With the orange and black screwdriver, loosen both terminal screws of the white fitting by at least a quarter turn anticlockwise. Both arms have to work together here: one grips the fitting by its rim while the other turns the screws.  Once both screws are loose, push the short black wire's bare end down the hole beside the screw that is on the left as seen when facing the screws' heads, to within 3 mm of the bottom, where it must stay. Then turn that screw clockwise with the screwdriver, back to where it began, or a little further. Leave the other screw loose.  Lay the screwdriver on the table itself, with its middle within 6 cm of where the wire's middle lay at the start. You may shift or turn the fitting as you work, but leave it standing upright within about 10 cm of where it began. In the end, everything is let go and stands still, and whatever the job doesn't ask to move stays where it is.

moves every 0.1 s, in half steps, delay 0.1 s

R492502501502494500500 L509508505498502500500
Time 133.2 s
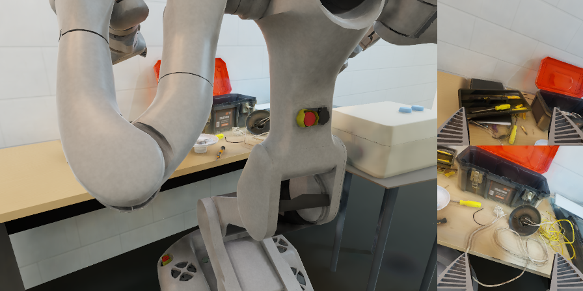C520 R568547513470562572570463561119e664512429 L433515454466532588581463545119e476530319

R484504502504490499500 L516516510494506501500
R480504503504488499500e501504480 L518522510492506503500e490464475
R484502502504490499500e505494479 L511518507494504503500e498458468
R484508498504488499491 L519522507494506501491
R482508499504488499491 L519522509492506501491
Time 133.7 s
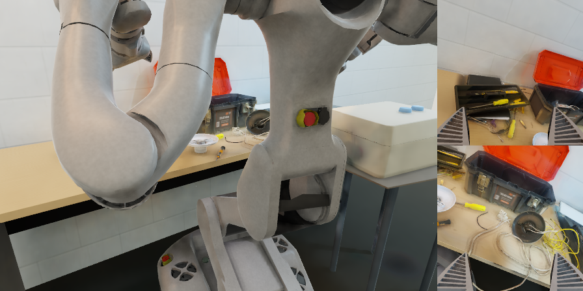C520 R564548514464560572564460565117e664513427 L436519456469536588583465543117e475526317

R482510499504488499495e504496471 L520520513492508503500e478466485
R480504503504486499500e510484470 L518520512492506503500e477464483
R479512495502486500500 L522524511492506503500
R486510498502490500500 L518518510494506503500
R483510496502490502493 L513516508494506503495e479474493
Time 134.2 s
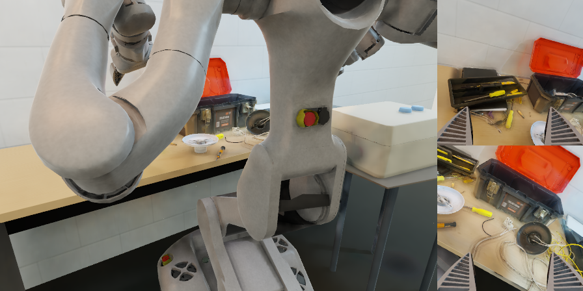C520 R559549515456556570556457571109e665513420 L441524459474540588587470540109e469519314

R480508499504488501493e511476478 L516520510492506503495e475466491
R479510495502488500500e512468482 L520522511492506501500
R481516495502486498500 L520522511492506503500
R482510501504486499500 L516520510494506503500
R483512496502488500500 L514516510494506503500e475470497
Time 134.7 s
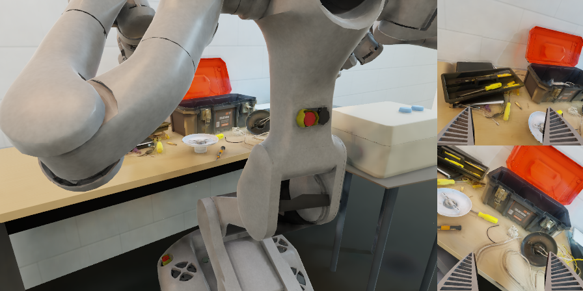C520 R554550516448553567548453574102e666509416 L446529462478545586589473537104e462514314

R484512498502490500494 L514516510494506503494e471462496
R482510501502488500494 L519522509492506501494
R480510501502486500500 L522522511492506501500
R480510501504486499500 L518520512494506503500
R480512499504488499500 L518520512494506503500
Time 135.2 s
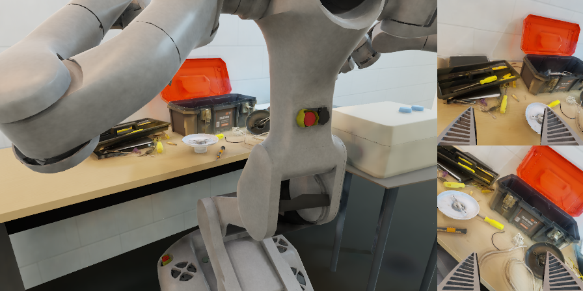C520 R550551517441551563540450577096e667507415 L450534464482550585592477533098e455507316

R484510498502490500500 L512516510494506503500e469460506
R484508498504488499493 L512516510494506503494e465452507
R482508501504486499493e496512503 L518522510492506501494
R480512499504486497500e495514505 L522522511492506501500
R481502509506488499500 L520520511492506503500
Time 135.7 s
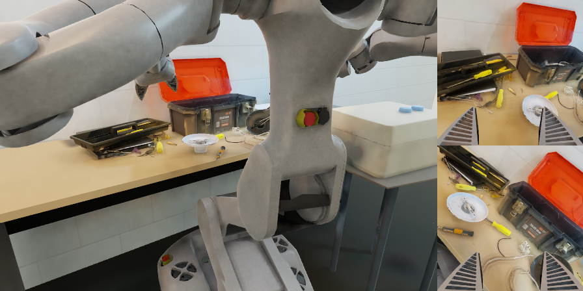C520 R546553516436550559532448579089e667506416 L454538467485553583593480530092e448500319

R479502507506488501500 L520522511494508503500
R482504504504488499500 L516518510494506501500e472460518
R482504503504488499493 L514516510494506501495e469452521
R480504503506488499493e496508513 L521522509492506501495
R478506501506486499500e496510513 L522524511492506503500
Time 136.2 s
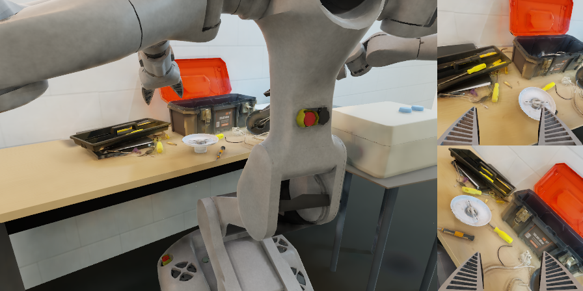C520 R541555517430547553523444580082e667507419 L459543470489558581595483525087e439492326

R479500507506486499500 L518520512494506503500
R481502507506486499500 L518520512494508503500
R482504503504488499500 L512516512494506503500e474462532
R482504503504488499494 L512514512494506503494e473456536
R480504503506488499494 L519522509492506503494
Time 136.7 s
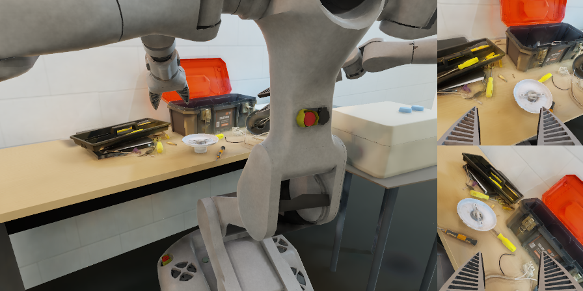C520 R537555518425546548515441579081e666508423 L462547472492562578597486522086e433487333

R480506503506486499500 L522524511494506503500
R478506503506486499500 L520522513494506503500
R478504505506486499500e493510523 L518520512494506503500
R482502503504488499500e492514517 L516516510494506501500
R483496508506488501493 L516516510494506501494
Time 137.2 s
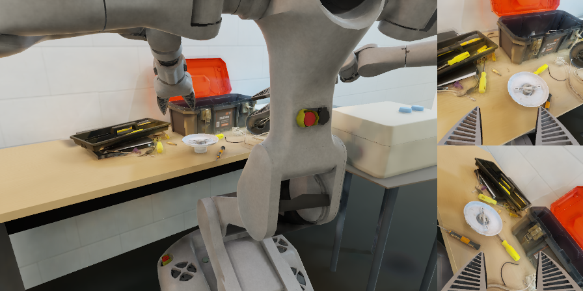C520 R531557518420544541505438578076e665507429 L467553475495566575598489516081e427481345

R481500507508488499493 L518518512492506503494
R478504505506486499500 L520520513492506503500
R478504505506486499500 L520520513494508503500
R480502505506486499500e490512528 L520520511494508501500
R482502503506488499500e489518520 L518516512494506501500
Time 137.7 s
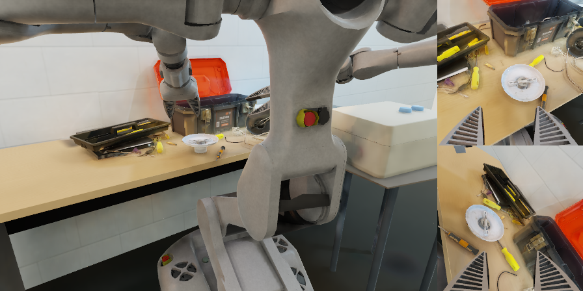C520 R527559518416543534497435576069e664507435 L471557477497570571599492512075e424477354

R482490513508490501493 L518516512494506501494
R482494513508488501493 L520518511494506501494
R479500509508486499500 L515506522497506505500
R479500507508486499500e487506534 L511492535499506508500
R479500507506486499500e486510530 L512488543501508508500e470554573
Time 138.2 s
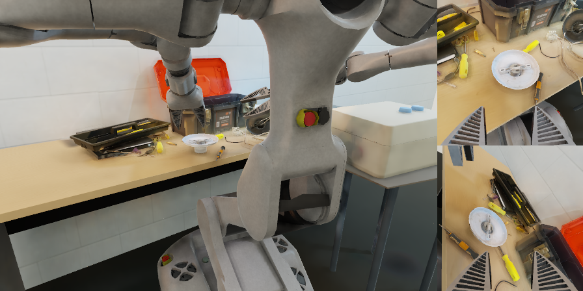C520 R522562518413543525487432572062e662507443 L477566476502576565599491508069e421479363

R480482517508490503500 L512488543501510508500e472540575
R480482519510490501494 L521486546499512508494e471522583
R479496509508488499494 L525486547499514508494e472504591
R480494513508486499500e484516532 L525488547499514508500e475488592
R477476523510486503500e476558516 L525488547499514508500e477476596
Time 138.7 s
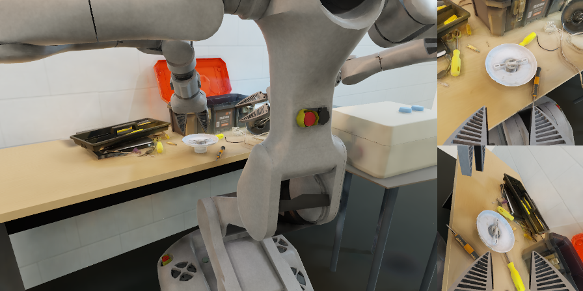C520 R519564517412543518480430569056e659507450 L479571478503579562600492505063e418484373

R473470526513488504500 L521488548499512510500e479466598
R476478517509490505500 L517486546501510510500e485456595
R477488511506490503493e464568503 L515486548499510510495e490446598
R477492511506488501493e458570506 L513490547499510510495e496442602
R475492510506488503500 L509492547500510512500e502446597
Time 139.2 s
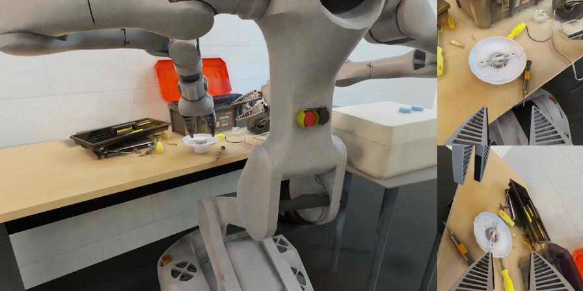C520 R514563520410542511473426562051e653520453 L486575481507582556600493498059e415481388

R477494509506486503500 L507492548502510512500e506456584
R479496509506486501500 L507486550503508508500
R481494511506490501500 L512498531501506504500
R481494509506490501494 L516512514496506503494
R482500504506490499494 L517518508494506503494
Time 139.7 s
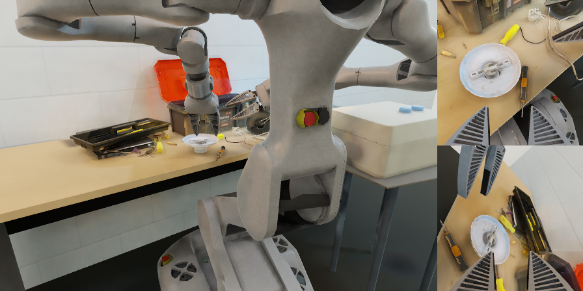C520 R510563521409541503467423555048e644529457 L489576488506584555600498492057e416475404

R483498506506490501500 L515518508492506503500e512484543
R483498506506490501500 L514514510494506503500e514478540
R485498506504490499500 L514506514
R487496506504492499500 L514504512498504500500
R489498506504494501500 L511508509
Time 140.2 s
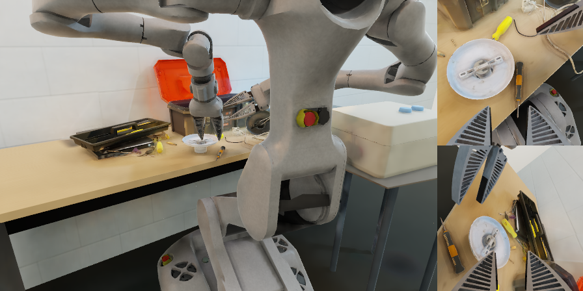C520 R506564522409541497463422550043e638532462 L492580490507586550599499488052e419472413

R490502503504494499500 L511510507496504501500e514476526
R492502501502494500500 L510508503e514470526
R492498503502494500495 L508496515500504500500
R492502501502496500495 L508498511
R492500501502496500500 L506506503498502500500
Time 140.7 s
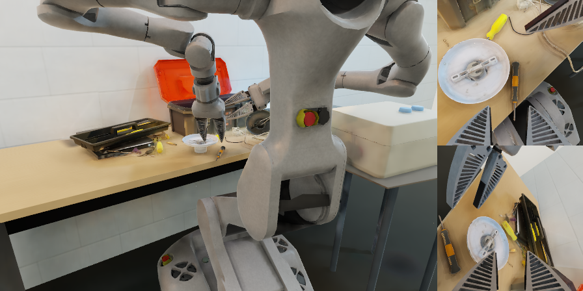C520 R504564522409541493460421546040e634534465 L494582492508587548599499485052e421469419

R494502501 L508506501e516476524
R494500503502496500500 L508506501496502501500e518468526
R494502501 L506494513
R496502501502496500500 L505498509500502502500
R496504501 L506504501
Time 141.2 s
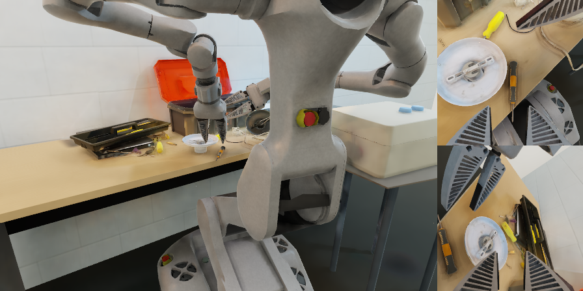C520 R502564522409541491459420544038e631534466 L495583492508588546599500483052e424464423

R496502501502496500500 L504504501e514474516
L502504502498500500500e516468516
R498502500 L504492514
R496504501502498500500 L505496509
R496504501 L504502501498502500500
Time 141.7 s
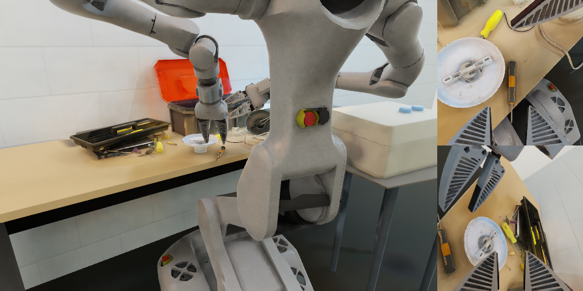C520 R502565522410542490458420542038e629535468 L496584493508589546598501483052e427461426

R496502501502496500500 L504504501e516474514
L504504501e518470516
R496500501 L505496509
R496502501500498500500 L505498507500502500500
L504502501
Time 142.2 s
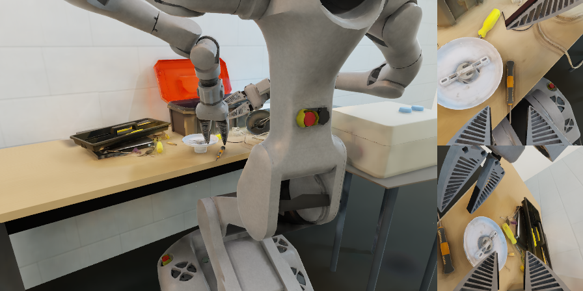C520 R501565523410542489458419541038e628535468 L497585493508589545598501482052e429457428

Le511482507
Le509482505
L501494506
L503496504
hold
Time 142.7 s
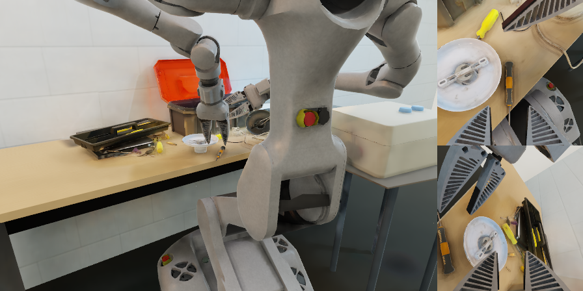C520 R501565523410542488458419541038e627535469 L497585494508589544598501481052e431456429

hold
hold
hold
hold
hold
L501512504500498500482
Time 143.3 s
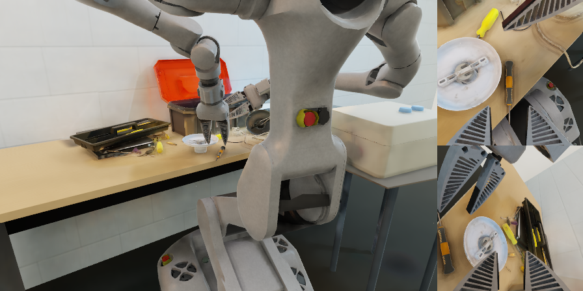C520 R501565523410542488457419541038e627535469 L497585493508589544598500481052e431456430

L501522508500498500482
L501528510500498500493
L504528512500500500496
L504530512e517504522
L504530512e519502524
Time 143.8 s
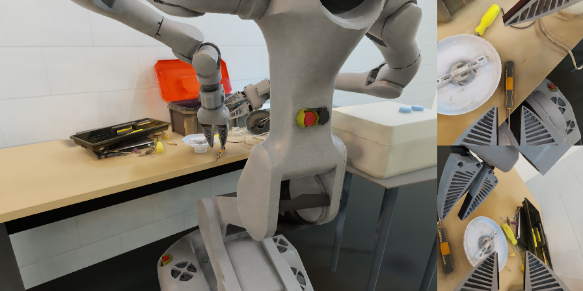C520 R501565523410542488457419541038e627535469 L498592495508590543598500483027e433459433

L502524516
L502524516
L504528512
L504528512
L503524510
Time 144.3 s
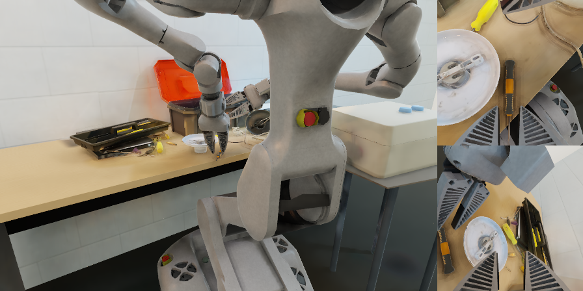C520 R501565523410542488457419541038e627535469 L498597498508589544598500482027e436461437

L501520506
L501514506e514498512
L501512506e516494512
L503502508
L503500508
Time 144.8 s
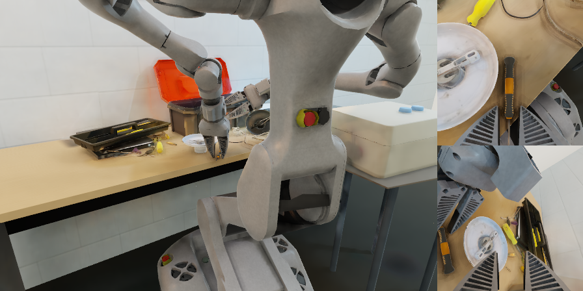C520 R501565523410542488457419541038e627535469 L498601499508590543598500482027e438462440

L501500506502500500472
L500500502500500500472
L500502500500500500490
L500502498500500500490
L500500498500500500490
L500490498
L500480498
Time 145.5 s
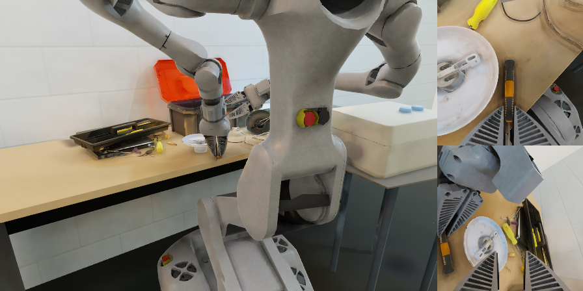C520 R501565523410542488457419541038e627535469 L499600500508589544598500482011e438461440

L498472500
L496468503
L496466503
L496466501
L496470501
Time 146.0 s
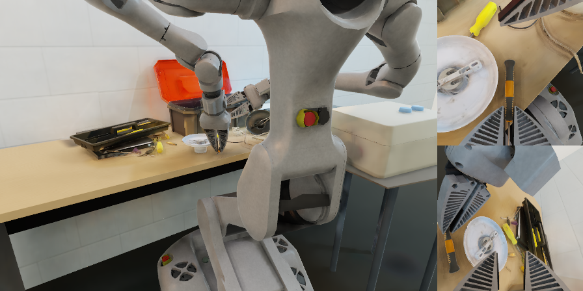C520 R501565523410542488457419541038e627535469 L499594500508589544598500482011e438457438

L496470501
L496468501e505466491
L494466501e507464489
L498466502
L500470502
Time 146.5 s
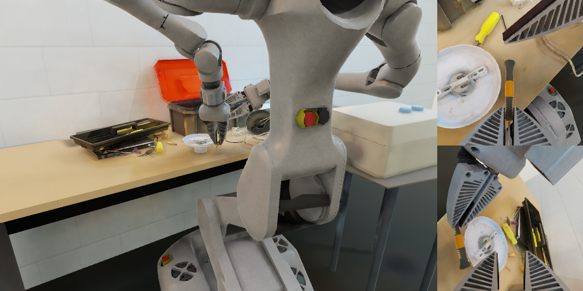C520 R501565523410542488457419541038e627535469 L499586500508589544598500483011e438451436

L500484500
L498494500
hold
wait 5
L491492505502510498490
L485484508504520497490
